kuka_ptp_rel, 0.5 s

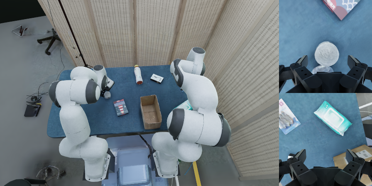R joints -9 -18 -9 -137 -3 119 47, 424 -390 304, 0 1 -100, -95 31 0, 85. L joints -5 19 1 -131 -1 151 70, 527 215 66, 0 0 -100, -88 48 0, 85. Camera -197 -32 1198, 53 -4 -85, -4 -100 1

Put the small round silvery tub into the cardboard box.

L: PTP_REL {A1 0.16, A2 5.19, A3 -0.24, A4 0.77, A5 0.00, A6 4.27, A7 0.33}
L: GRIP(45.0)
